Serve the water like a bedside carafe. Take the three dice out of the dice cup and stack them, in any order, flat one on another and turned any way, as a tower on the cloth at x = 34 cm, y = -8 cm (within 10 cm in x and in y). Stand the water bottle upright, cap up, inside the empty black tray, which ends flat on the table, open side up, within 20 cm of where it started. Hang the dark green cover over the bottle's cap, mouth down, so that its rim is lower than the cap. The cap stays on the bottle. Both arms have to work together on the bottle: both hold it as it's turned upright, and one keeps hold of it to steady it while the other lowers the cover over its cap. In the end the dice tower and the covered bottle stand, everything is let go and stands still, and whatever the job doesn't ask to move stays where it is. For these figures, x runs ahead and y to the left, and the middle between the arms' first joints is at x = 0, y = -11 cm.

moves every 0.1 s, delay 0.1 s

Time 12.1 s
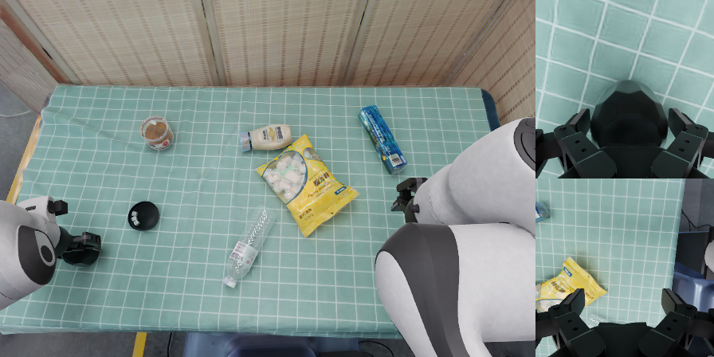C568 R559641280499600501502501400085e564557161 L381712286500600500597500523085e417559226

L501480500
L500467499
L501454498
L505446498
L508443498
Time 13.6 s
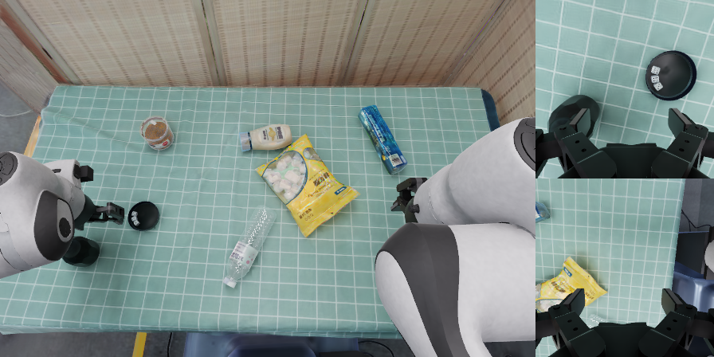C568 R559641280499600501502501400085e564557161 L403693300499600501599501515085e429553216

L533515524498502505500
L533517525499502505500
L528526522499502505500
L522531518499502504500
L513528512499501504500
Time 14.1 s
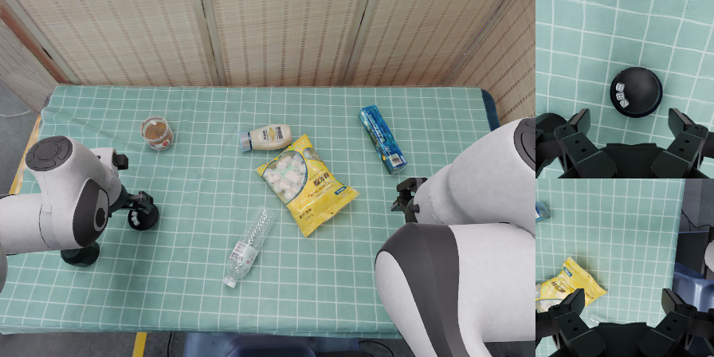C568 R559641280499600501502501400085e564557161 L416697308496600500599504511085e430555224

L506529507499500503500
L501526504499500503500
L499524503500499503500
L498521502500499504500
L497515502500499504500
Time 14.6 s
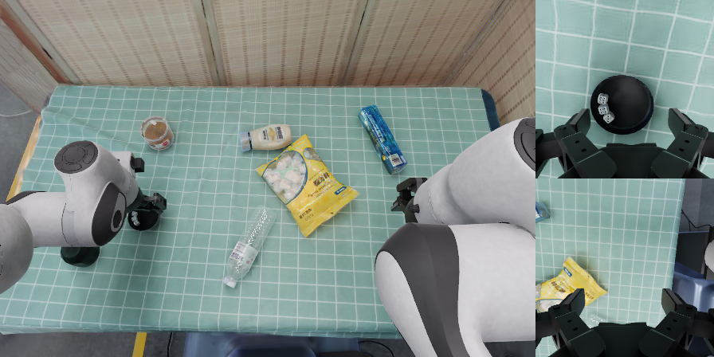C568 R559641280499600501502501400085e564557161 L420707310497600500599503510085e428559232

L496513502500499504500
L496511502500499504500
L496511502500499504500
L496510502500500504500
L496511502500500504500
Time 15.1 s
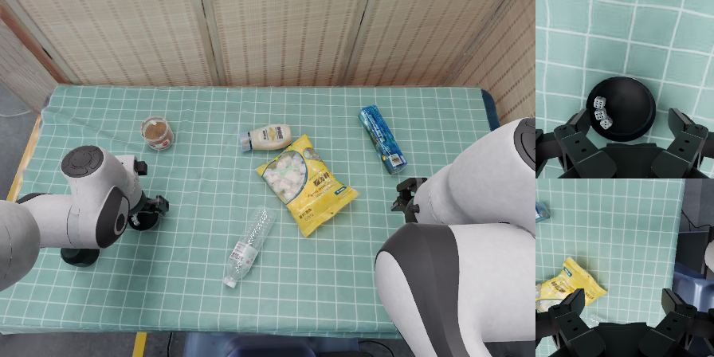C568 R559641280499600501502501400085e564557161 L420710310496600499599504510085e427561235

L496511502500499504500
L497511502500499504500
L497509502500499504500
L497507502500499503500
L496505502500500503500
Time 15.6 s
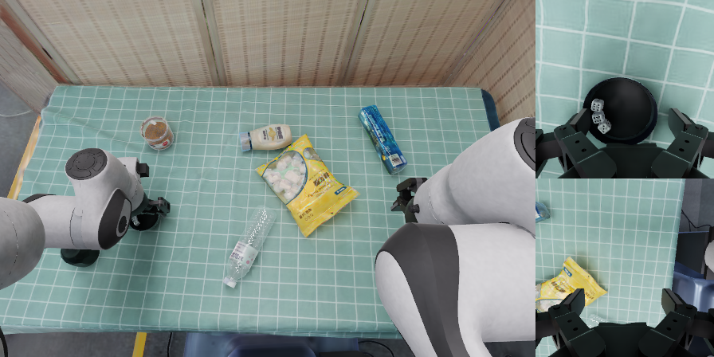C568 R559641280499600501502501400085e564557161 L420713309496600499599504510085e427562237

L496503502500500503500
L496503502500500504500
L496503502500500504500
L497503501500499503500
L499503501
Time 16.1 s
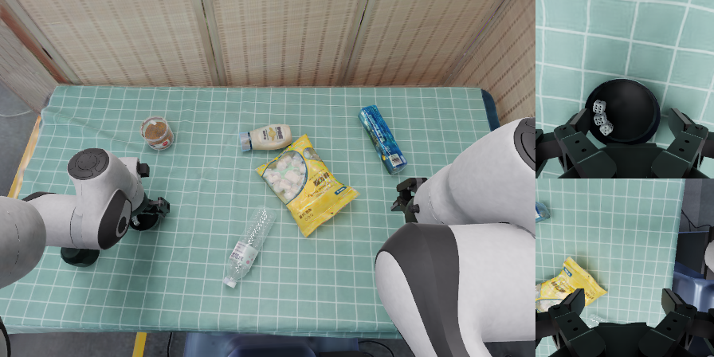C568 R559641280499600501502501400085e564557161 L419713310494600499599506510085e427563237

hold
hold
hold
hold
hold
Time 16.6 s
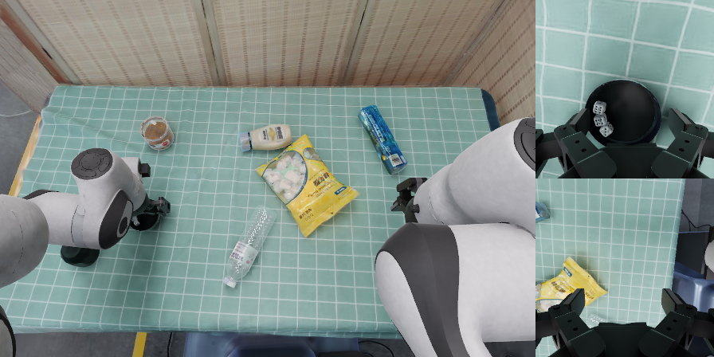C568 R559641280499600501502501400085e564557161 L419714310493600499599507510085e428563238

L499498502
L498496503
L498497503
L499497502
L499498500
L499498499
L499497498
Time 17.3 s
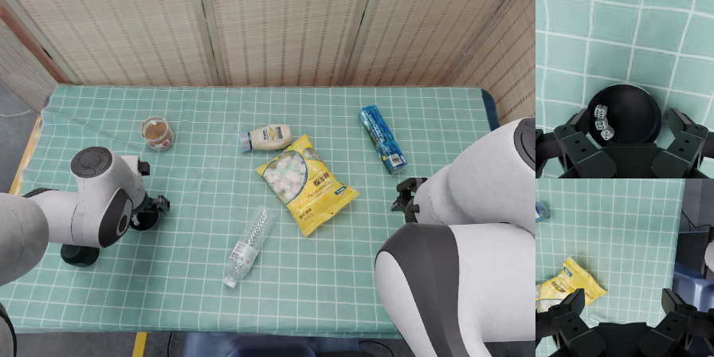C568 R559641280499600501502501400085e564557161 L418714311493600499599507510085e428563238

L499497498
L499497498
L499497498
L499497498
L499497498
L499497498
L499497498
L500497498
L500497498
L501497499
L502497499
L502497499
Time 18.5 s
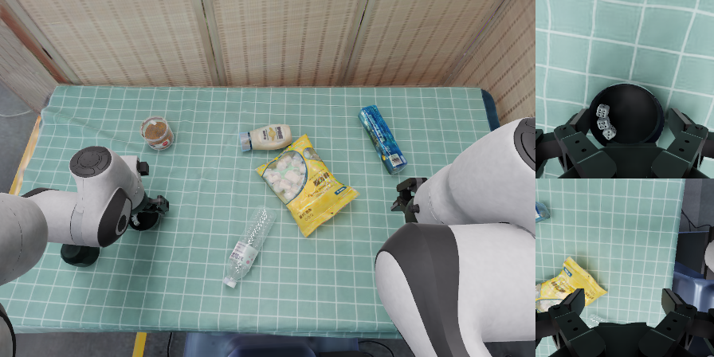C568 R559641280499600501502501400085e564557161 L418714311493600499599507511085e427563238

L502497499
L501498499
L501499499
hold
L501501498
